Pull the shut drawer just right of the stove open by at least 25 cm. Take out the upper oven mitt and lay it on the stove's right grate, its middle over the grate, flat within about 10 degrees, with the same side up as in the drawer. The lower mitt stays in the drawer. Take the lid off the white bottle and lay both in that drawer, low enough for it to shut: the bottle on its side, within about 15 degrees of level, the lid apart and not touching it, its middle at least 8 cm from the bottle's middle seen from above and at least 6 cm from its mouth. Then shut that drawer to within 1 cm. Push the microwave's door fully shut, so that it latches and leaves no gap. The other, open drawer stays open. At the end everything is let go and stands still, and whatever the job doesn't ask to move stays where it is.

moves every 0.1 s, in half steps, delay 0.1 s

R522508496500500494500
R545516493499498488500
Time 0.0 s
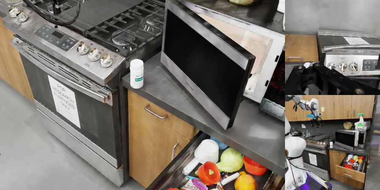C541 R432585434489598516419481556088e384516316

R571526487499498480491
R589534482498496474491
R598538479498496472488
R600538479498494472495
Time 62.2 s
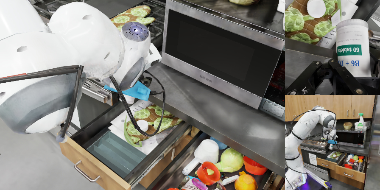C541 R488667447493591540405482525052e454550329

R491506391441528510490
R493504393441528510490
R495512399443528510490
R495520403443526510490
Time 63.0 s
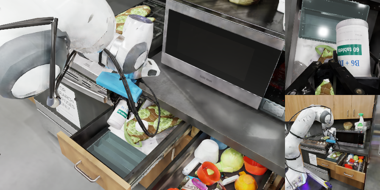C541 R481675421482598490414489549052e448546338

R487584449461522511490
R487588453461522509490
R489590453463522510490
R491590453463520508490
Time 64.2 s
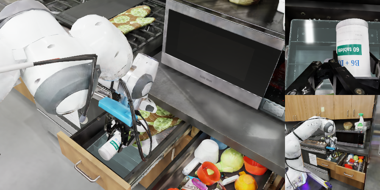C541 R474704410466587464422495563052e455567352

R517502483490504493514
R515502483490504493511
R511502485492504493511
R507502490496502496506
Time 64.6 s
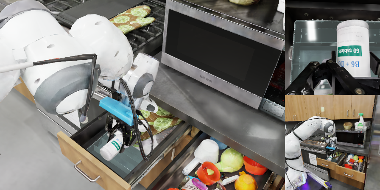C541 R475703409467587462423498564060e455567352

R502504494
R500504496
R500502496
hold
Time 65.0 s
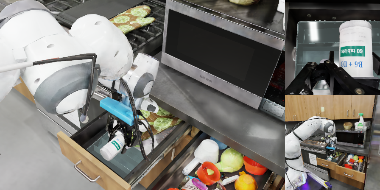C541 R476704408468587461423500564063e455567353

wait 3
R505482508
R513462517
R515434519502500498500
R512408523504500496500
R486410499511500493494
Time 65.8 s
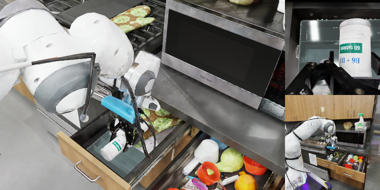C541 R478701409469587461423502564063e455566352

R458420473515500491494
R434438445519500489491e444370438
R419454426521502487500e435364431
R413458418523502486492
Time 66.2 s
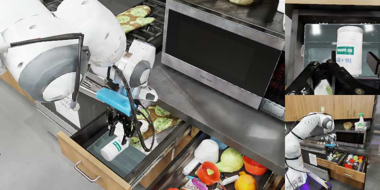C541 R476693408474590466422502563055e451556348

R412458414523504486500
R412454414523504484493
R414452416521504483500
R418454416521504481492
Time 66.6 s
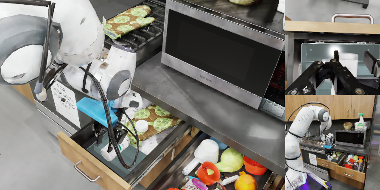C541 R466690398480595476422500563047e443542340

R419454418521504481495
R423468419521504479490
R425480419522502477494
R439508430521502479488
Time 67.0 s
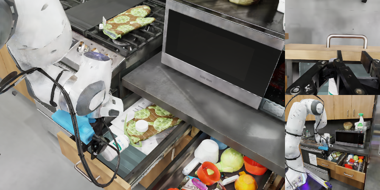C541 R455688389487598486423499563037e433531334

R452534441519502479493
R473558458517502481488
R482570477517502485494
R486556497513502493495
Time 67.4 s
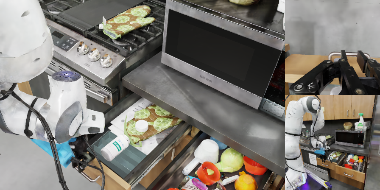C541 R449693379498600494422502563023e429529335

R489556507510502499500
R497552514508502499500
R505552516508502499500e513548581
R505548514506502498500
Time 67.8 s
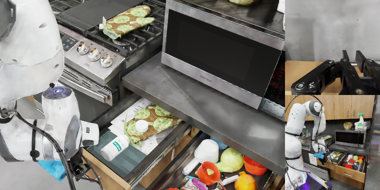C541 R447701377500600498423502563021e432534344

R503544516
R503536516
R505530514
R505526512
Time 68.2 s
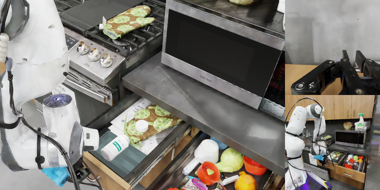C541 R447706378501600498423502563021e432539354

R505524510
R505524510
R503520510
R503514512
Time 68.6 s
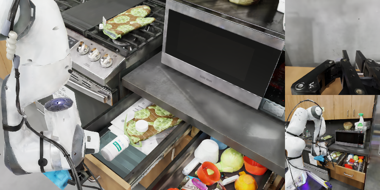C541 R447709377501600498423502563021e432542358

R503508512
R503504512
R503500510
R503500510
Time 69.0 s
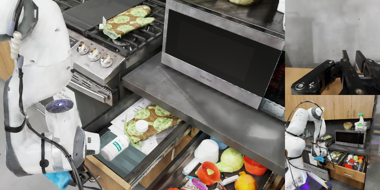C541 R447711378501600498423502563021e432544360

R501500508
R502502506
hold
hold
